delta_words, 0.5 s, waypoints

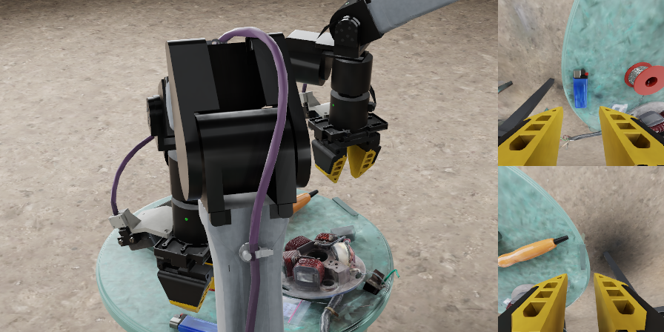R 145 580 1054, -1 100 1, 89 0 45, 31. L -58 580 759, 1 100 0, 39 0 92, 43. Camera 642, 0 48 88, 100 0 0

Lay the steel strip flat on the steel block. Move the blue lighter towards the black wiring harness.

R right 5 down 23 near 3 ccw 1 tipright 2 close 1 L right 2 down 18 near 2 tipaway 0 close 1
